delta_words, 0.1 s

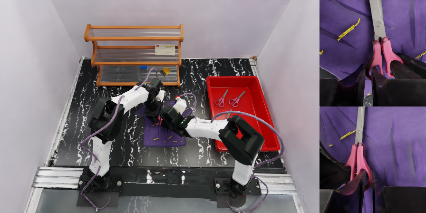R 19 913 452, -22 71 67, 90 42 -15, 10. L -28 918 460, 25 97 1, 92 -24 -32, 9. Camera 947, -1 86 51, 100 1 0

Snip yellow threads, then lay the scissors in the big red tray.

R left 2 up 7 away 5 tipaway 2 cw 1 close 10 L right 1 up 7 away 4 tipaway 2 ccw 1 tipleft 1 close 9
